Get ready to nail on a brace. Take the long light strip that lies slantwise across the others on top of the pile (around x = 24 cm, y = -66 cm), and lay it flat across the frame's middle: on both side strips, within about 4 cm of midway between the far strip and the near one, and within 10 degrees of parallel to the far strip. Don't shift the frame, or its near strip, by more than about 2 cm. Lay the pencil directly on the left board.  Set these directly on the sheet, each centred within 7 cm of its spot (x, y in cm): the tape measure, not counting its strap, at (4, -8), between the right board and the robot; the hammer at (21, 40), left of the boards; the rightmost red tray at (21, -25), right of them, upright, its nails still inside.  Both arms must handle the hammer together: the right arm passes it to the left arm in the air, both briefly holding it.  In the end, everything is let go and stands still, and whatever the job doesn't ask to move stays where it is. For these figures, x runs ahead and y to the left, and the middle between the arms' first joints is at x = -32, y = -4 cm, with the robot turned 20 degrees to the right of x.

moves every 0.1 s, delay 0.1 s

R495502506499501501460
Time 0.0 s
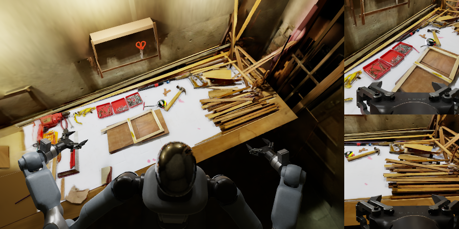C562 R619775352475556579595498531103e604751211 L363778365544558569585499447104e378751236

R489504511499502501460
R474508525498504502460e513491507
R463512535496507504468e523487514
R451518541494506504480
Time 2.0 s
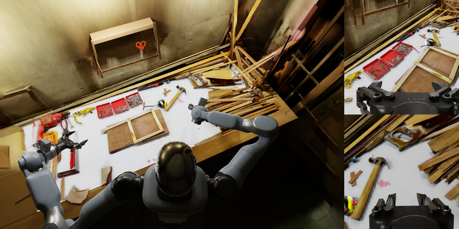C562 R536806432500578562591526467044e610717343 L363778365544558569585499447104e378751236

R458516552496511504500e446536540
R459517552496511505500e444543534
R458521550494511506500
R469527546495509504500
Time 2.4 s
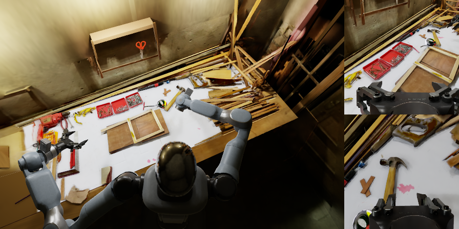C562 R517813451503583556584529453044e587729358 L363778365544558569585499447104e378751236

R481531545498507502500e445537514
R497529531499505501500e466534505
R501524516498503501500
R503510508
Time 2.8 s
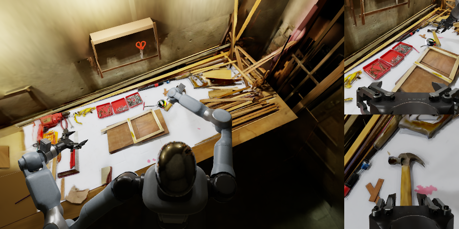C562 R509824464505585552579529446044e568740362 L363778365544558569585499447104e378751236

R500502503
hold
hold
R498500500
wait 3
R500505504
R500511508
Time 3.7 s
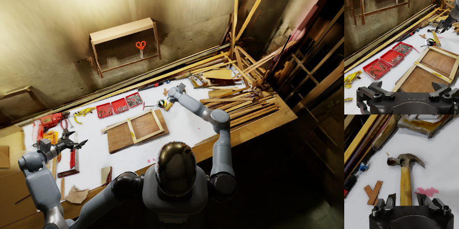C562 R509826466505585552579529446044e565742363 L363778365544558569585499447104e378751236

R502518511
R504522513
R505519511
R506514508
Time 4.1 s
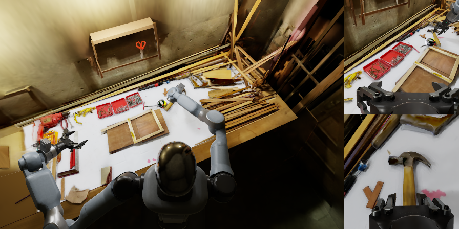C562 R508832470504585552579529446044e560745363 L363778365544558569585499447104e378751236

R505508505
R503506503
R501503502500500500460
R501501500500500500460
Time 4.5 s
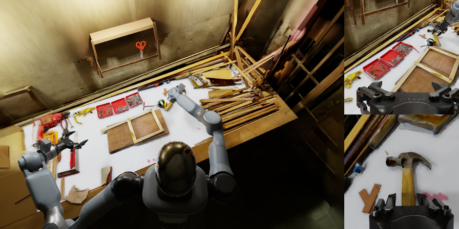C562 R509835472505585552579529446038e557746362 L363778365544558569585499447104e378751236

R501500500501500500467
R500500500500500500473
R500500500500500500473
R501500500500501500473
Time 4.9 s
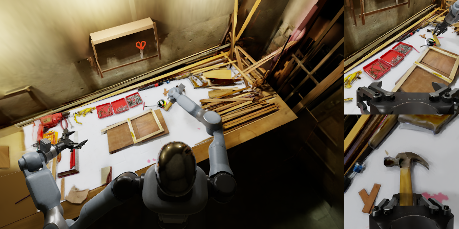C562 R509836472505585552579529446028e557747362 L363778365544558569585499447104e378751236

hold
hold
hold
hold
R500493500 L507501502500502501460
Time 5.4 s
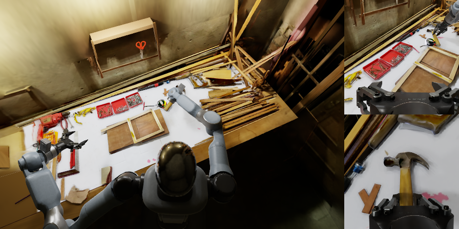C562 R509836472505585552579529446028e557746362 L363778365544558569585499447104e378751237

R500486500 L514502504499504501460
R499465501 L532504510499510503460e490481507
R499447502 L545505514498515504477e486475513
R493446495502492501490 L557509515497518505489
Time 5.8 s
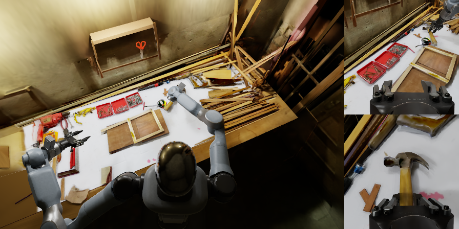C562 R510829471506586551578528444028e560743363 L370779368548560564580501440060e376747239

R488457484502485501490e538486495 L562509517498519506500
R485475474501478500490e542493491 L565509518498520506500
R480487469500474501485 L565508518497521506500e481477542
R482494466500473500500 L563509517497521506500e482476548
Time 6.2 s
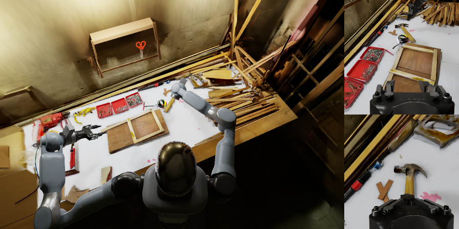C562 R506814465493585552588529464000e574737362 L395782377558566548561504421052e369741250

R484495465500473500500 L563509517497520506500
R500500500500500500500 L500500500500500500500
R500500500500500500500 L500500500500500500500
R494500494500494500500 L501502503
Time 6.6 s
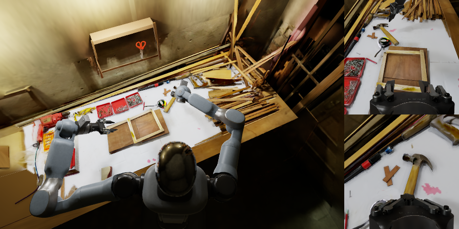C562 R503813458483585550594529482000e583735359 L408784381562570537548504412052e364735263

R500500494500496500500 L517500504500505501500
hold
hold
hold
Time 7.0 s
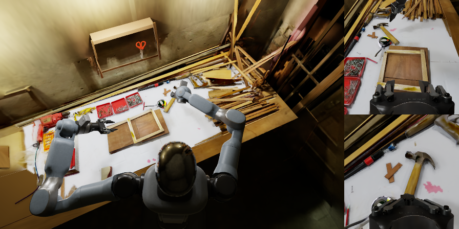C562 R503813456481585549595529486000e583735359 L410784382562570536546505411052e364735263

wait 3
R500503502500502499540
R500506504500504499540
R502514508501511498535
R506522512502516497515
R504528514502519496500
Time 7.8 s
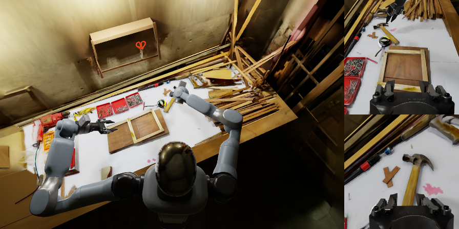C562 R503816459488584553593528476039e579737360 L410784382562570536546505411052e364735263

R506530517502522495500e457513510
R506532519501516497500e458513507
R508532520500510498500
R513527518500507498495
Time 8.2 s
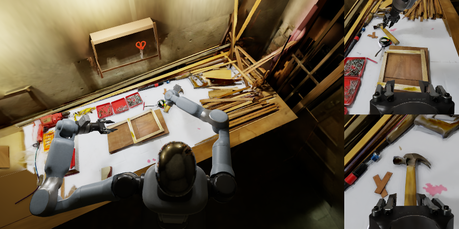C562 R503827466504583556586525456041e564742363 L410784382562570536546505411052e364735263

R508520513500503499495
R505514509500501500493
R505512506500501500495
R504511502
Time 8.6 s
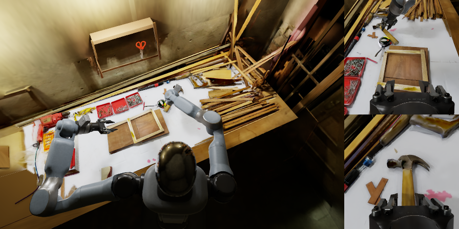C562 R505833471507582556585525453035e557746363 L410784382562570536546505411052e364735263

R501506502
R502503501499500500467
R501503500499500500467
R501502500500500500473
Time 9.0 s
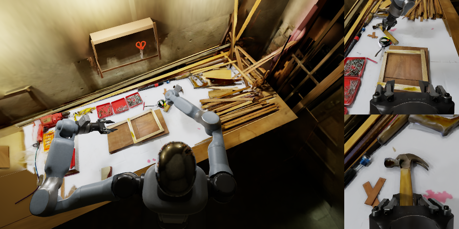C562 R506835472507583556585524453028e555747362 L410784382562570536546505411052e364735263

R501502499500501500473
R500502499500500500473
hold
hold
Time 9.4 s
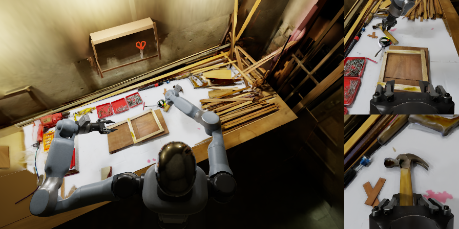C562 R505835472507583556585525453028e555747362 L410784382562570536546505411052e363734264

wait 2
R500493499 L507501502499502501500
R500485499 L514502504499505502500
R500466499 L532504509499511503500
R498447502 L545507513498515504500
R493446496502493501490 L557508516498518505500
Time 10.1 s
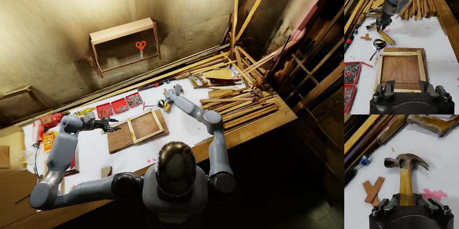C562 R506830469508584554585523452028e559744363 L419785385563572528536504407052e362732273

R489457486502486501490 L560509518498519506500
R487474474501478500490 L562510518497520506500
R483481470501473500490 L562510518497520506500
R482486466501472500490 L555509517498518506500
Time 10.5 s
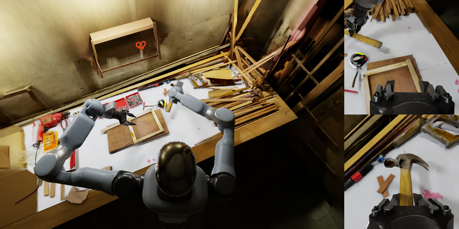C562 R503817462495583555593524473028e573736362 L444789393562578508509503400052e364724301

R483487465501472501490 L551508516498517505500
R482487465501472501490 L535506512498511503500
R484487465501473500490 L521504509499507502500
R484486465501473500490 L507502505
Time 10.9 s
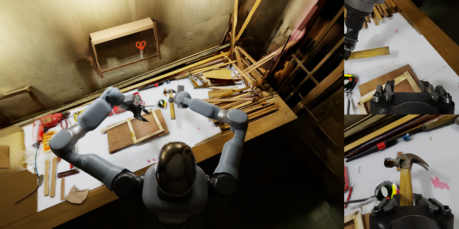C562 R497816447473584548596524512028e587731358 L463791399558581494488500401052e372718324

R484486466502473501490e517474492 L503501502
R485487467502473501490e512470493
R487487467501473500490
R487487467501473500490
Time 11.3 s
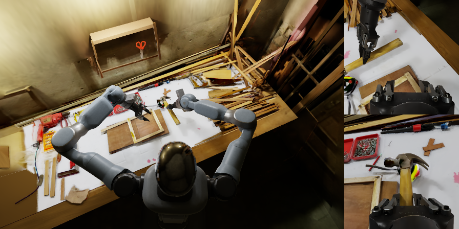C562 R491813431456583534584524549028e594723355 L464792399558581492487500401052e374718327

R486487468501474501490e499473498 Le502494501
R485488467501474501490e493467500 Le502493501
R486487469502473500490
R485488468502473500490
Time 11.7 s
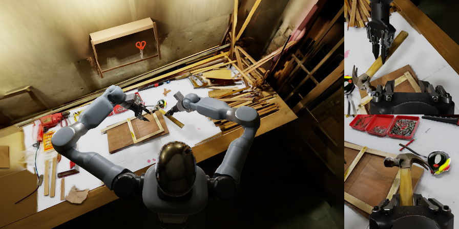C562 R486811415446583514559525577028e594714354 L464792399557582492487500401052e374717327

R485489468501473501490
R486488472501475501490e476470505
R487489475501478501490e473468505
R492490485503484500490
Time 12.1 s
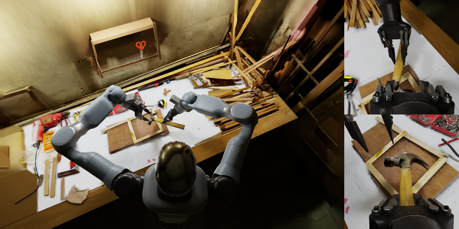C562 R481809399444583492526526593028e588707355 L464792399557582492487500401052e374717327

R495492493502490500490
R496493499501495500490
R495493503
R497494505
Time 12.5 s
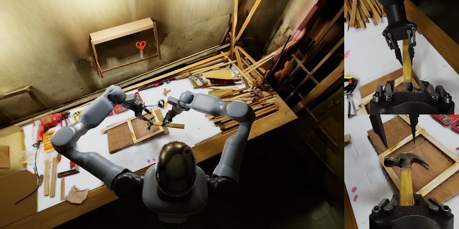C562 R480809394447583485513525596028e583703356 L464792399557582492487500401052e374716327

R498494504
R497494504
R497494503
R497495503
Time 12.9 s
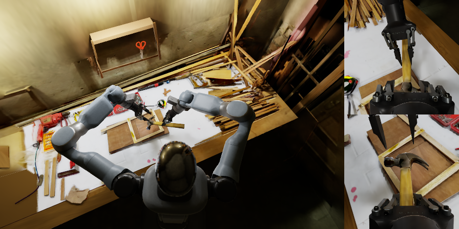C562 R480808395447583486513525596028e583703356 L464792399557582492487500401052e374716327

R498496502
R499498501
hold
hold
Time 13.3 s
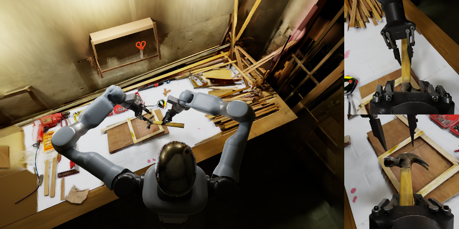C562 R480807396446583486513524596028e583702356 L464792399557582492487500401052e374716327

hold
L503505499
L507510498
L515522494
L521532491
L521533490
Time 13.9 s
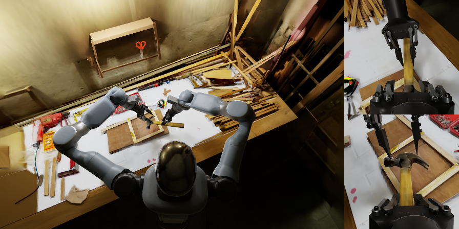C562 R480807396446583486513524596028e583702356 L468797400558581494487501401052e375718329

L518527491
L513519494
L510514494
L505508497499500500460
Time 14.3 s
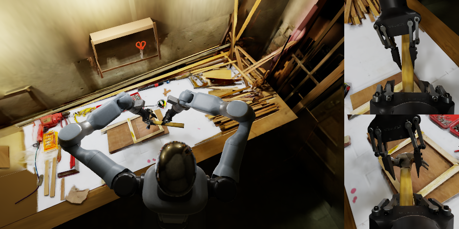C562 R480807396446583486513524596028e583702356 L474807398557582493487501401052e377720332

L502503497499500500460
L500501498499500500460
L500501499500500500476
L500501499500500500475
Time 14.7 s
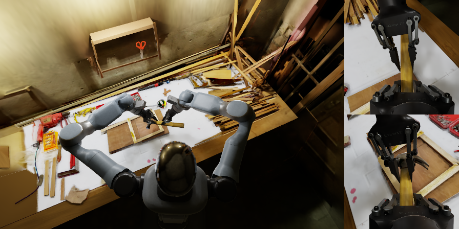C562 R480807396446583486513524596028e583702356 L475808398558581492487500401025e378721333

L500501499500500500475
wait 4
R500500500500500500523
R500500500500500500523
R500500500500500500520
R503504500500501499507 L502496501
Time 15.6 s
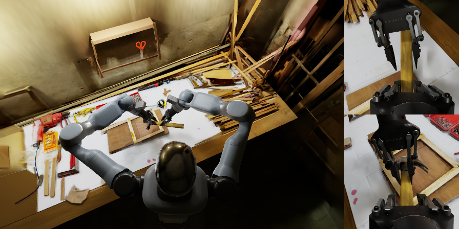C562 R479806396445583486513524596046e583702356 L475809397557582492487500401025e378721333

R503504500 L501496501
R502503499 L501496501
R502502500 L501498501
hold
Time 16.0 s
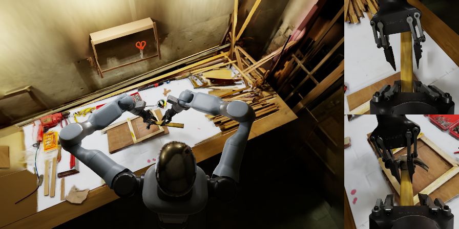C562 R479806396446583487513524596050e583702356 L475808397557582492487500401025e378721333

R505495501
R508489502
R519475505
R529464507e511472484
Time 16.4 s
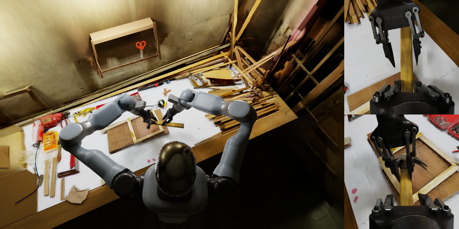C562 R482804396446583486513525596050e585700354 L475808397557581492487500401025e378721333

R545470515504499498486e515470480 L494500498500497500490
R555481520508498496486 L489500496500494500490
R562496521508499495490 L474501493500487501490
R561502520509498496500 L464502489499482501490
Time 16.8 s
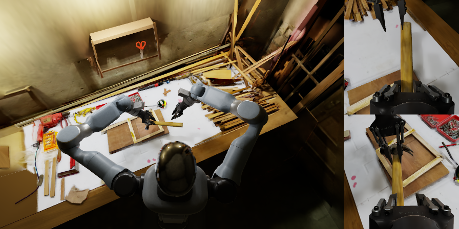C562 R501795403449586491512518598038e592691347 L471808397558582497494500400025e374721327

R561506520509498495500 L454503484499478500490
R561505521508499495500 L452503482500476499490
R560505521508498495500 L450503480500475500490
R562505522509498495500 L451503480500475500490
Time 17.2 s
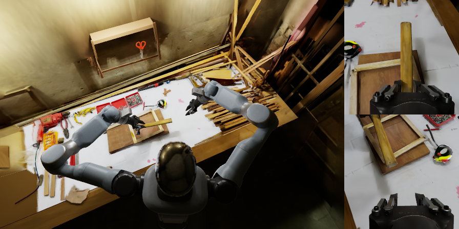C562 R525797411455589500510504599037e601690341 L451809392555582516527500404025e364725304

R562505522509499495500 L453502481500476500490
R562505522509499495500e521510486 L452503481500476500490
R562505522509499495500e520512487 L451502482500475500490
R560506522509499496500 L450502483500475500490
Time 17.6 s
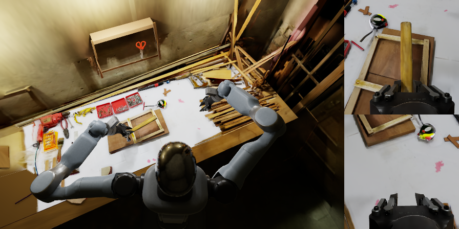C562 R550800421462592511507491599037e608692337 L430810384546582534560500420025e362729275

R561506522509498495500 L451501484500475500490
R563507522509499495500 L451501484500475500490
R563506523509499495500 L450501484501475500490e513488454
R564506522509499495500 L448503483500475501490
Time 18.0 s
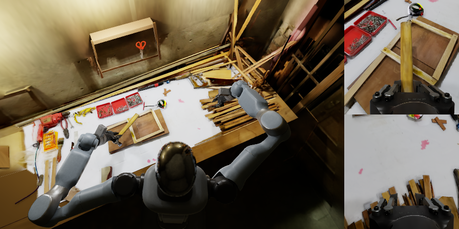C562 R574803430467592522502477597037e613697333 L408810377531581549585499448025e367732253

R564506523509499495500 L448505482499475501490
R564506522509499495500e509520498 L449504483500475500490
R563510524509499494500e507523502 L448503483500475500490
R561512526510499494500 L448503482499475500490e512490478
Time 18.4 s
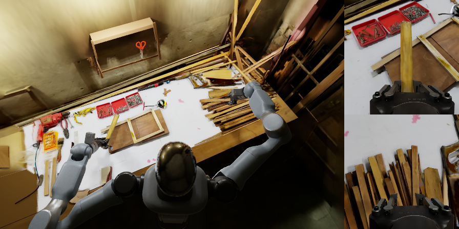C562 R599806440472590533497465594037e616703333 L387812370511581557598499482025e373729238

R541525526507499496500 L448504483499475501490e509488484
R523536526503500498500 L447504484500475502490
R505532520 L454516485500478501490
R502519513 L461527488500481500490e497490505
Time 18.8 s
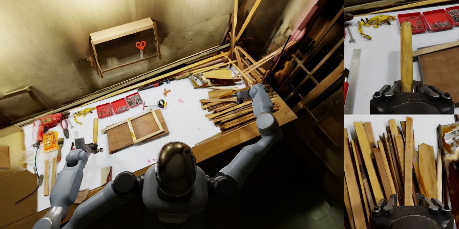C562 R612818449476589539494459591037e614714339 L366813362490581557598499518025e377726233

R501506507 L478542492499490500490e490487517
R498501504 L490551494498498501490
R498498503 L498543495
R498498502 L497528497
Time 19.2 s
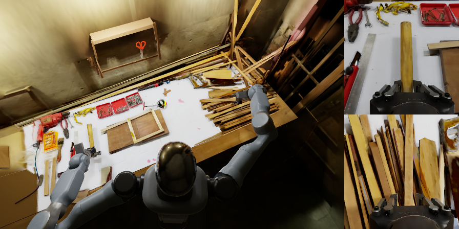C562 R613821451477589539495458591037e612718342 L359829359484582555595499530025e374725237

R498499501 L497517500
R498499501 L499514499
R498499501 L499507499500500501515
R499499501 L498502499500500501516
